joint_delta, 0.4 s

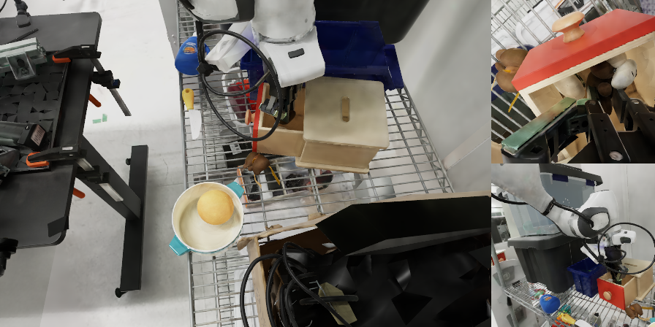R joints 13 58 -24 -78 28 138 15, 763 -61 78, 14 -1 -99, 55 83 6, 20. Camera 658 -428 584, 3 45 -89, 100 -6 0

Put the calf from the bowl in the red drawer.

R497514499521499494517480
